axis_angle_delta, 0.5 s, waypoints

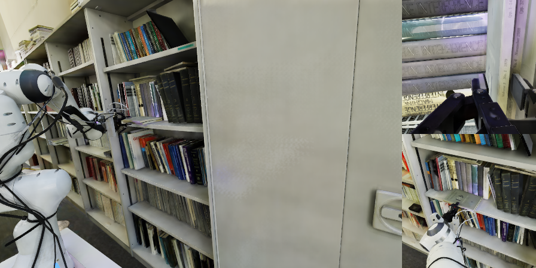R 614 289 464, 99 -11 2, 2 1 -100, 32. Camera -131 -813 611, 79 58 -21, 58 -81 -8

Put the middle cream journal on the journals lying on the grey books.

position: 0.2 0.0 -0.2; rotation: -0.29 0.59 0.75 1.3; gripper: 3.3
